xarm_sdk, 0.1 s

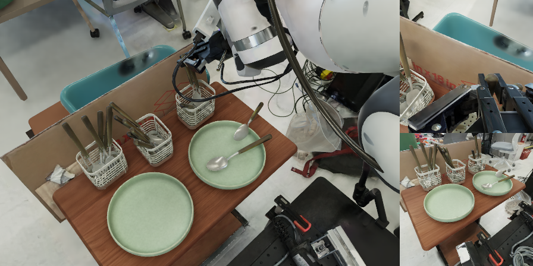R 741 -112 213, 67 40 -63, 51 -86 0, 15. Camera 236 252 822, 42 -35 -84, -64 -77 0
arm.set_servo_cartesian([740.8, -111.6, 212.8, 179.8, -50.8, 31.1])
arm.set_gripper_position(148)

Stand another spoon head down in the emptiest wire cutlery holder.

arm.set_servo_cartesian([737.0, -114.5, 202.7, 179.8, -50.2, 31.1])
arm.set_gripper_position(288)
